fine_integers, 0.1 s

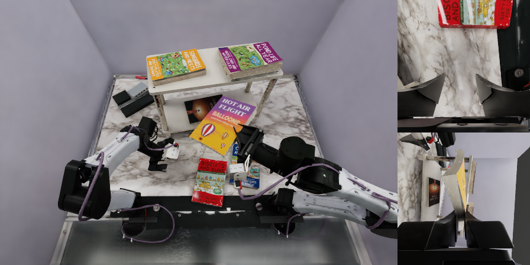R 178 -77 353, 58 79 -18, 9 16 98, 13. L 186 173 64, -13 -65 -75, -98 18 1, 80. Camera -110 43 851, 49 -1 -87, -1 -100 0
17798,-7661,35254,6477,20413,16903,1340,18619,17303,6377,16080,-19281,6009,8005

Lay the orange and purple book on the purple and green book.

20643,-11762,42081,9240,18798,14946,0,18624,17302,6377,16068,-19294,6014,8004
